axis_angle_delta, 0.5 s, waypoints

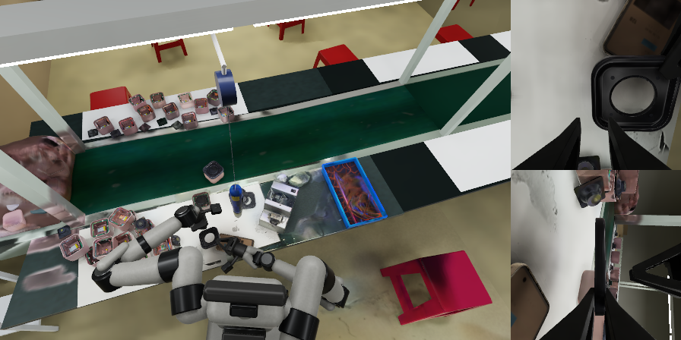R 274 152 78, 33 92 -19, 7 18 98, 8. L 326 225 116, -2 -20 -98, -90 -43 10, 22. Camera -82 -20 1304, 51 3 -86, 8 -100 2

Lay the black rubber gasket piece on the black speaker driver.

right position: -0.2 0.0 0.0; rotation: -0.32 -0.92 0.24 3.6; gripper: 0.0
left position: -0.3 -0.2 -0.8; rotation: 0.18 0.53 0.83 0.3; gripper: 2.4
